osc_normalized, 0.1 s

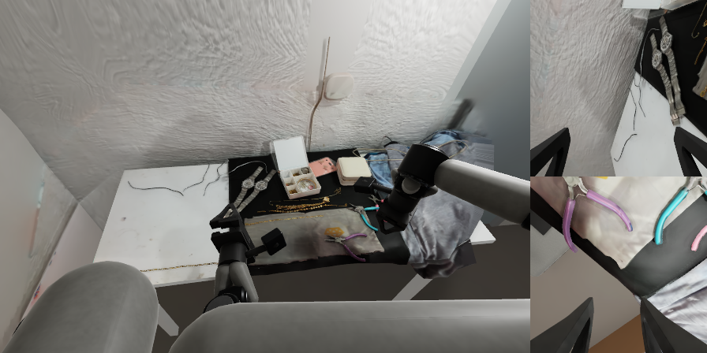R 433 -253 118, 0 0 -100, 76 -65 0, 37. L 423 125 160, 98 1 -21, -19 -28 -94, 85. Base. Camera 64 59 680, 70 0 -72, -1 -100 0

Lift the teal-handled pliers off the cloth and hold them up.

[0.000, 0.000, 0.000, 0.000, 0.000, 0.000, 0.16, 0.000, 0.000, 0.000, 0.000, 0.000, 0.000, -0.88, 0.031, -0.006, 0.002]
